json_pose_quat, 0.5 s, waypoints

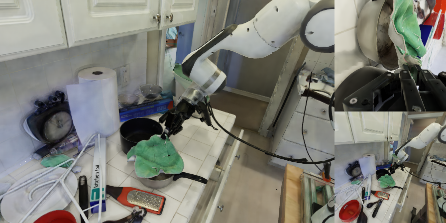R 603 21 116, 16 80 -57, 10 57 82, 11. Camera 320 565 602, 39 -76 -52, -86 -50 8
{"arm": {"position": [0.603, 0.021, 0.116], "rotation": [0.049, 0.079, 0.883, 0.459], "gripper": 0.011}}

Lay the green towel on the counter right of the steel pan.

{"arm": {"position": [0.572, 0.047, 0.261], "rotation": [0.084, 0.157, 0.873, 0.454], "gripper": 0.000}}
